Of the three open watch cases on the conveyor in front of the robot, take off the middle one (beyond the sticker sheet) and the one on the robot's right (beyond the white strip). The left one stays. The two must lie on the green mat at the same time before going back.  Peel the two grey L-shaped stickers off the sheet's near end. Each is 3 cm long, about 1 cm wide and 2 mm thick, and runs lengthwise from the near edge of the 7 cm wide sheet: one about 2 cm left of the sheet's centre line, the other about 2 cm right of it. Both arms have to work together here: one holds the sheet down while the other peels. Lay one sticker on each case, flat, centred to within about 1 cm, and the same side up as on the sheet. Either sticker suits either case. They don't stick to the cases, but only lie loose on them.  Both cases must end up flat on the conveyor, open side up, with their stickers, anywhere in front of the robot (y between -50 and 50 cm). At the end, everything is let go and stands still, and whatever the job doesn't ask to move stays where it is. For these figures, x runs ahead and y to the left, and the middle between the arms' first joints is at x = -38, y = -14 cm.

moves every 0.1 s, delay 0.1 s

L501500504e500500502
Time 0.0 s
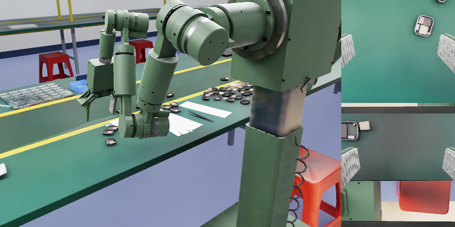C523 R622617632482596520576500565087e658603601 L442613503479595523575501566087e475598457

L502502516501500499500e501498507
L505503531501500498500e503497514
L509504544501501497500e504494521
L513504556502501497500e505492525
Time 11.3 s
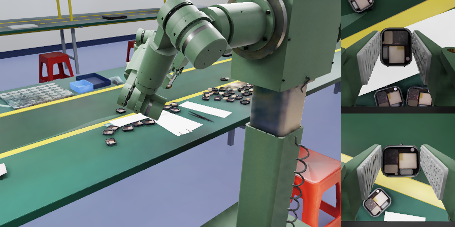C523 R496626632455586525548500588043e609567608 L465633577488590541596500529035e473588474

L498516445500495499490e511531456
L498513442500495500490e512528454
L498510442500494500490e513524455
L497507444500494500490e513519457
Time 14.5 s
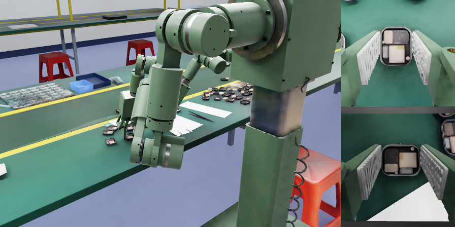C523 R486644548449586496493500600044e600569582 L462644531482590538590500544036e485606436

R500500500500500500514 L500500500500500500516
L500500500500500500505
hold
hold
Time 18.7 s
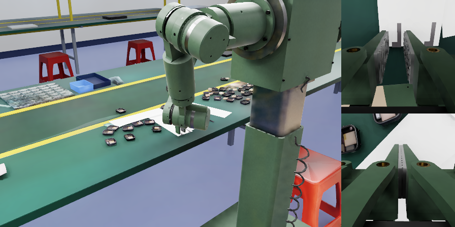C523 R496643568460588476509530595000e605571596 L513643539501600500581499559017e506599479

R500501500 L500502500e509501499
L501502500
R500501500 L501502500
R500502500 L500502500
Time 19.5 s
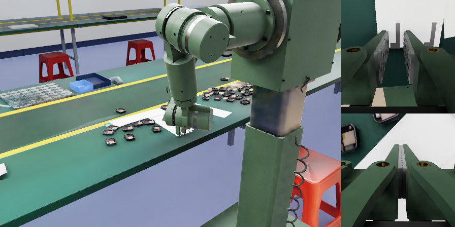C523 R496644568460588476508530595000e605570597 L513644539501600500581499559017e508599478

hold
hold
L500501500
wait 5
L500501500500499501500
hold
hold
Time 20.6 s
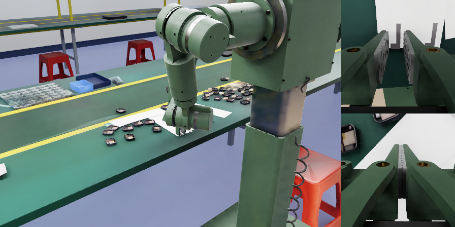C523 R496644568460588476508530595000e605570597 L512645539500600500580500560017e508599478

hold
hold
hold
L500501500
L500502500
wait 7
L500500500500500500492
L500500500500500500492
L500499500500500500494
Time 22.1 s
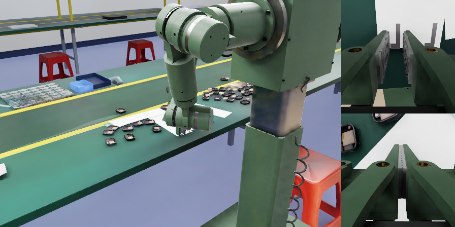C523 R496644568460588476508530595000e605570597 L512645539500600501580500560013e508599478

L500497500
L499493500
L498490501
L491487504
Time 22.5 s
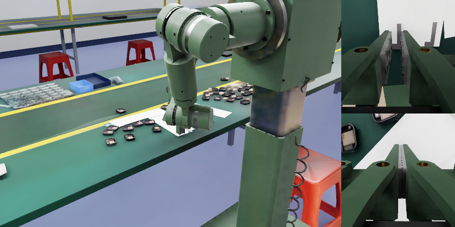C523 R496644568460588476508530595000e605570597 L512643539500600500580500560010e508599479

L485484505
L478482507
L472481509
L471481510
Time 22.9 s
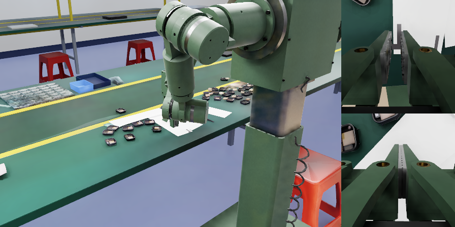C523 R496644568460588476508530595000e605570597 L503635542500600500580500560010e503594484

L471481510
L484489505
L496497501
hold
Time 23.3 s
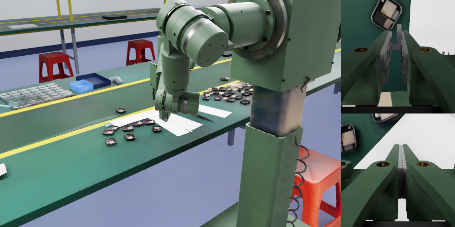C523 R496644568460588476508530595000e605570597 L496630545500600501580500560010e499591487

hold
L497505501
L495511502
L494512501
L494511501
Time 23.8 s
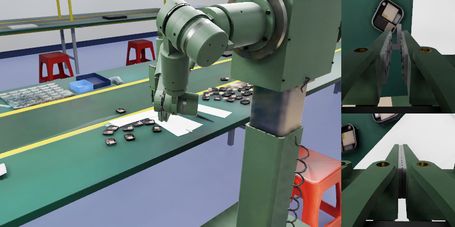C523 R496644568460588476508530595000e605570597 L494633545500600501580500560010e498591486

L494511502
L493511502
L493512501
L494511501
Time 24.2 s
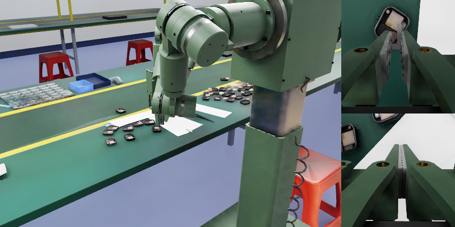C523 R496644568460588476508530595000e605570597 L491638546500600501580500560010e496592485

L495509501
L496508501
L498505500
L499503500
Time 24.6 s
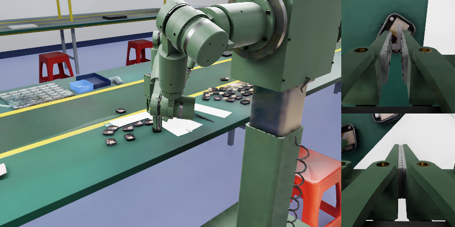C523 R496644568460588476508530595000e605570597 L489642547500600501580500560010e495593483

L500502500500500500517
L500500499500500500517
L500500500500500500513
hold
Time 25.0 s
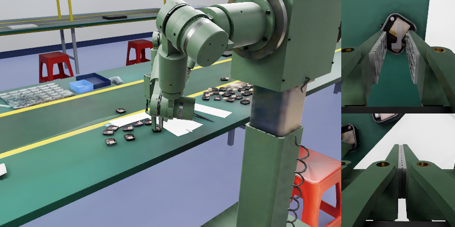C523 R496644568460588476508530595000e605570597 L489642547500600501580500560024e495593483

hold
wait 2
L500492500
L500484500
L511481500
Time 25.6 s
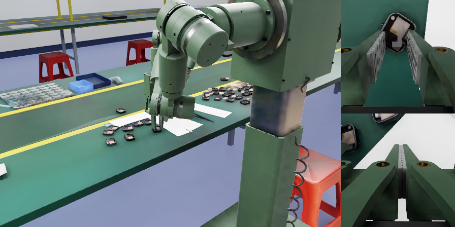C523 R496644568460588476508530595000e605570597 L489640546500600500580500560025e495592484

L523480500
L515489500
L503498501
hold
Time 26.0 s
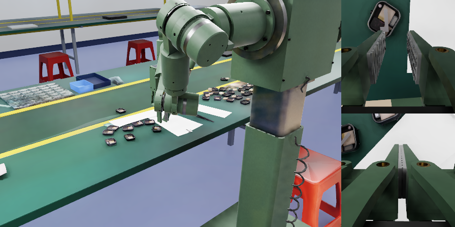C523 R496644568460588476508530595000e605570597 L495634546500600501580500560025e500592486

hold
L516508499499500500500e509504498
L550524497e529512493
L574531495500501500500e543517487
L562521495e535512490
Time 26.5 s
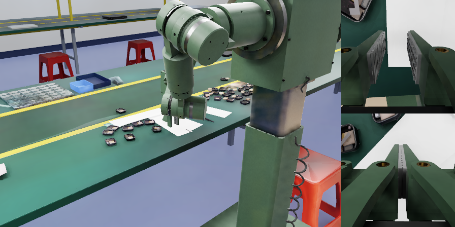C523 R496644568460588476508530595000e605570597 L509640546499600500580500560025e505594485

L527508497e515504496
L504502499
hold
hold
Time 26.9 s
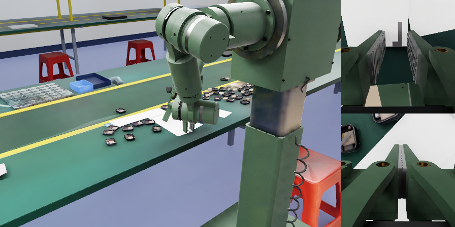C523 R496644568460588476508530595000e605570597 L520644545500600500581500559025e513596483

hold
L501501501500500499493
L501501501500500499493
L500501501500500500494
L500502500
L500502500
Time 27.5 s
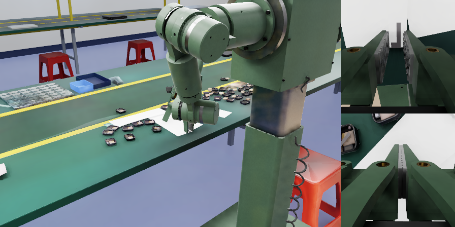C523 R496644568460588476508530595000e605570597 L521645545500600500581500559016e513596483

hold
L500501500
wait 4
L500500500500500500493
L500500500500500500493
L500499500500500500494
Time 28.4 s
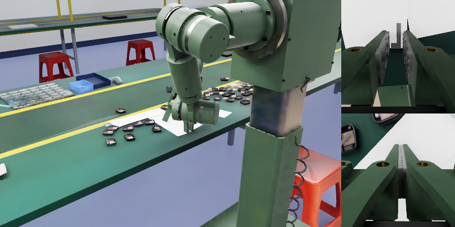C523 R496644568460588476508530595000e605570597 L521645545500600500581500559013e513596483

L500497500
L499494499
L498491499
L491486498
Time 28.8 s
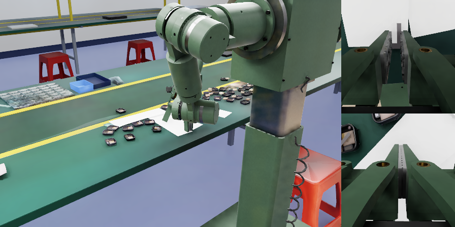C523 R496644568460588476508530595000e605570597 L520643545500600500581500559010e513596483

L484483496
L475481494
L467478491
L464477490
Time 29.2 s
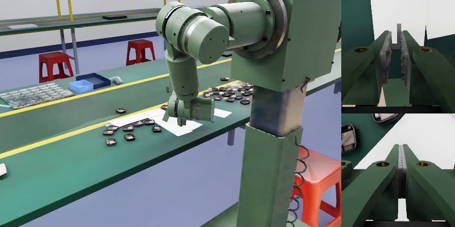C523 R496644568460588476508530595000e605570597 L512635542500600500581500559010e509594485

L465477491
L465477491
L464477491e474491504
L464477491e473489503
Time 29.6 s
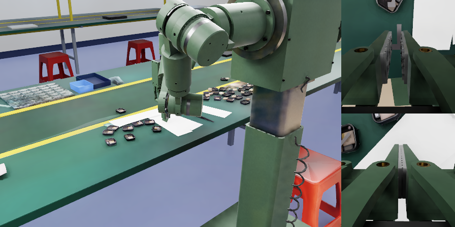C523 R496644568460588476508530595000e605570597 L496625538501600500581500559010e500591487

L464477491
L480487495
L496496499
hold
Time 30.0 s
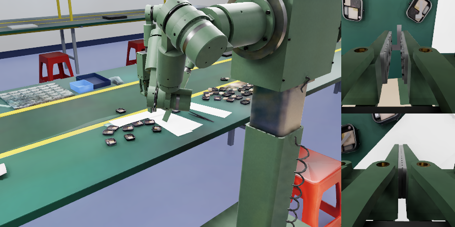C523 R496644568460588476508530595000e605570597 L485618535500600500581500559010e492588488

hold
hold
L496504499
L492509498
L491510497
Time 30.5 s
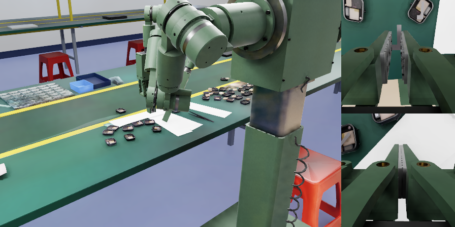C523 R496644568460588476508530595000e605570597 L484620535500600500581500559010e491588487

L491510497
L491510497
L491510496
L492508497
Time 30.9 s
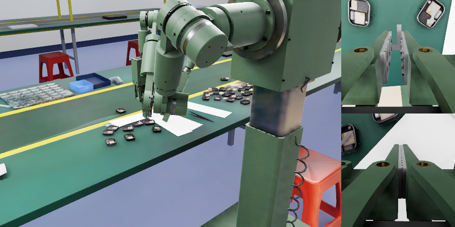C523 R496644568460588476508530595000e605570597 L480624533500600500581500559010e489590483

L492508497e489502491
L491510497e488503489
L490510497
L491510497
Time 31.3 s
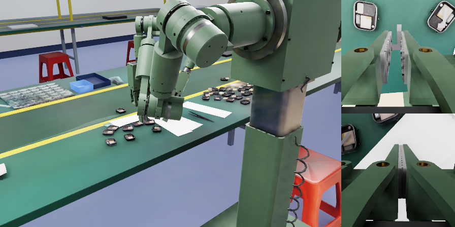C523 R496644568460588476508530595000e605570597 L476628532500600500581500559010e485592479

L491510496
L491510496
L492508497
L492508497
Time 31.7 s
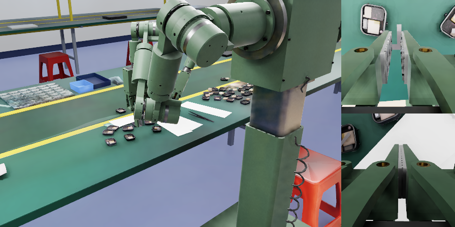C523 R496644568460588476508530595000e605570597 L472632531500600500581500559010e483593476

L491510497
L491510497
L491510497
L491510497
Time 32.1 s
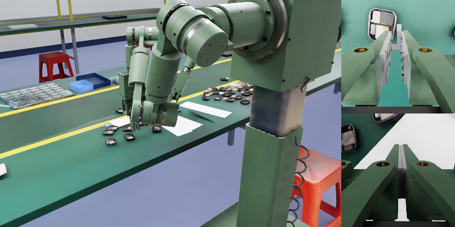C523 R496644568460588476508530595000e605570597 L468636530500600500581500559010e481594473

L491510497
L492508497
L494507497
L495508498
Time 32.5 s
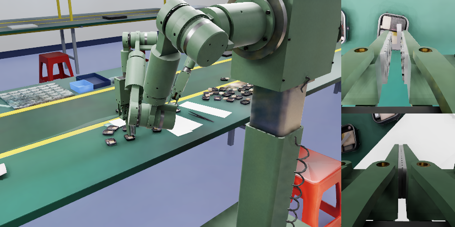C523 R496644568460588476508530595000e605570597 L465640529500600500581500559010e479595470

L498506499
L500503500
L500501500500500500517
L500500499500500500517
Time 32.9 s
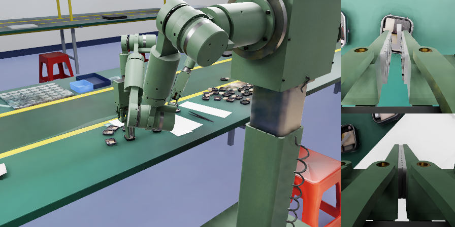C523 R496644568460588476508530595000e605570597 L464642529500600500581500559012e479595469

L500500500500500500513
hold
hold
hold
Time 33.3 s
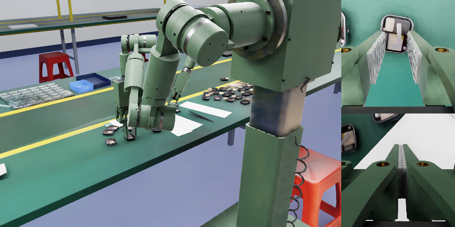C523 R496644568460588476508530595000e605570597 L464642529500600500581500559025e479595469

hold
R500494500500500500520 L500494500500500500521
R500488500500500500520 L500488500500500500521
R496486490504498502537 L499486501506502503534
R492486481508496504523 L499486501511505506523
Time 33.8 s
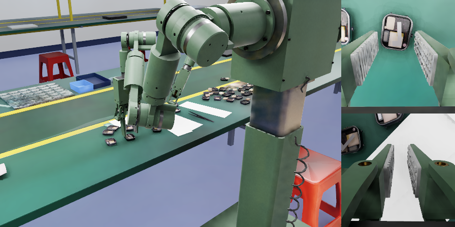C523 R495641567459588477508529596020e605569597 L464639529499600502581499558046e479595469

R491486479509495505533 L500488500511506507531
R491486479510495505522 L500488500512505507520
R491486478510496505533 L500487499512505507513
R490485478510496505522 L500487499511506507500
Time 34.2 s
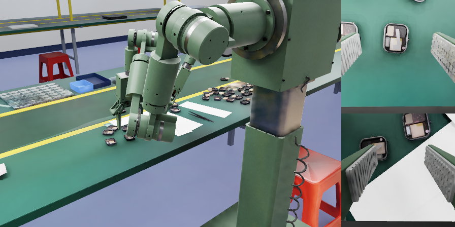C523 R492635558454588487500515599058e602568593 L463632529489597521586498551077e479600459

R490485478510495505518 L500487500511506507500
R491486478509495505508 L500487500511505507500
R495492488505497503505 L501494499506503504500
R499498497e500503494 L501501498
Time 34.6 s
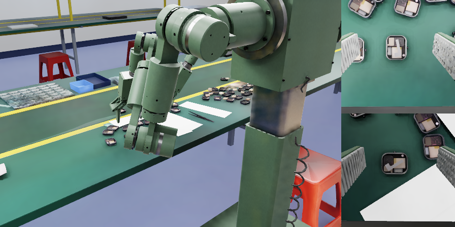C523 R488629550449586496493501600077e599565588 L463627530482591538590499544079e480603448

Re501504496
hold
hold
hold
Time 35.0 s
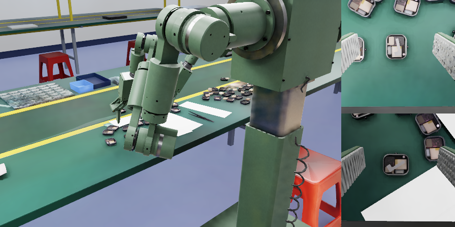C523 R488629549448585496492500600078e599566586 L463627530482591538590500544079e480603446

R500505499500500500491 L500506500500500500484
R499511499500500500491 L499512501500500500484
R499513499500500500492 L499514501500500500487
R499513498 L500514500
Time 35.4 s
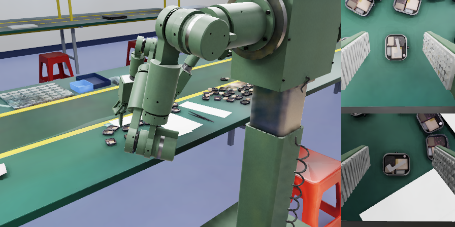C523 R487632549448585496492500600068e599567586 L463630530482590539590499544059e481604445

R500513498 L500514500499500500505
R500507499 L499508500
R500507499 L499508500
R499511499 L500512501
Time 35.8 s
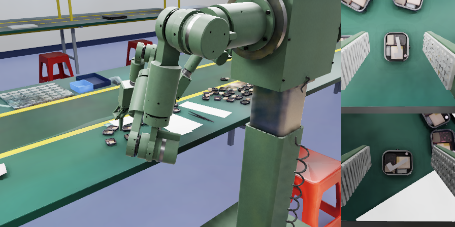C523 R487637548448585496492500600067e600569584 L463635531482591538590500544061e482605441

R499513499 L500514500
R500513498 L499514500
R500513498 L499514500
R500508499 L500509500e507503496
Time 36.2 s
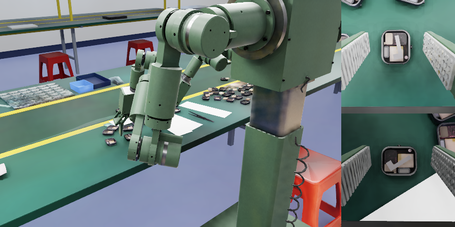C523 R487642548448585496492500600067e600570583 L463641531482591538590500544061e483606438

R500504499500500499489 L500505500500500500490e507503499
R499504499500500499489 L500504501500499500490
R499502499500500500484 L500502500500499500484
R500500499500500500494 L500501500500500499494
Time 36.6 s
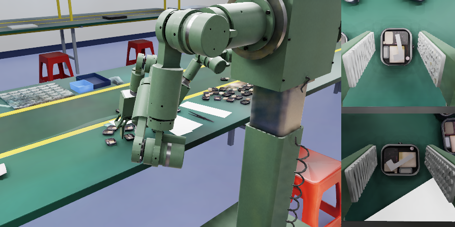C523 R486644548449586496492500600054e600571581 L462643531481591538590500544048e485607437

hold
hold
hold
hold
